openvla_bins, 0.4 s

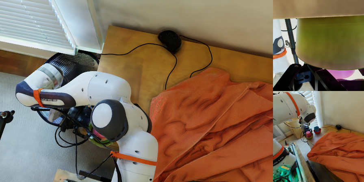R -120 149 1258, 82 54 -18, 56 -82 8, 63. Camera 1338, 0 -23 -97

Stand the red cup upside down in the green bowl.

128 128 128 129 128 128 231
